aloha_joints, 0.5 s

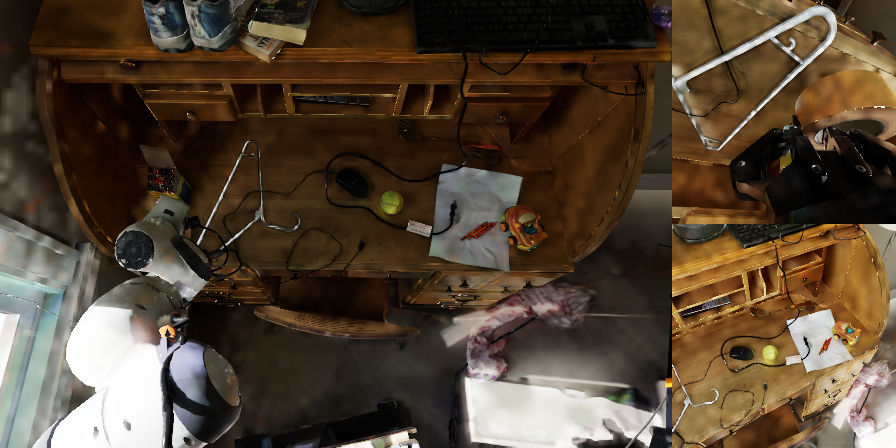R joints 27 41 -11 -112 -13 180 25, 689 211 239, 47 3 -88, -13 99 -4, 27. Camera 255 -106 1222, 34 -7 -94, -20 -98 0
[0.477, 0.709, -0.199, -1.959, -0.230, 3.146, 0.435, 0.31]

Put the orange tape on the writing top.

[0.491, 0.858, -0.212, -1.831, -0.204, 3.232, 0.484, 0.00]
